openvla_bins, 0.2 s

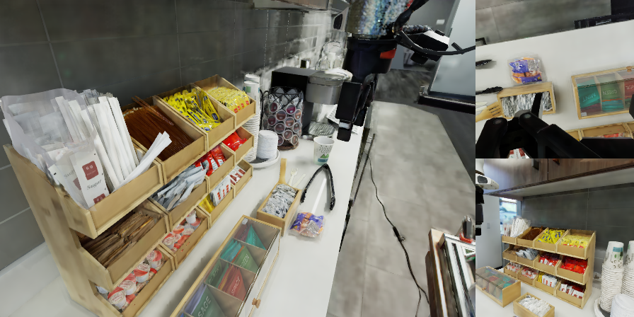R 215 -49 498, 0 88 48, -60 38 -70, 89. Camera 571, 3 -88 -48

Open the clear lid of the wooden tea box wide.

127 135 150 156 145 127 255
